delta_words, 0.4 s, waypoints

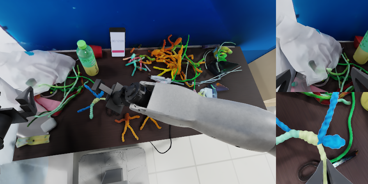R -57 558 157, -53 83 17, 33 2 94, 5. L -320 421 131, -11 37 92, 99 -3 13, 89. Camera 626, 12 94 33, 99 -13 0

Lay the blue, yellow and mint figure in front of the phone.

R right 59 down 6 away 129 tipaway 1 cw 3 tipright 1 close 5 L open 1
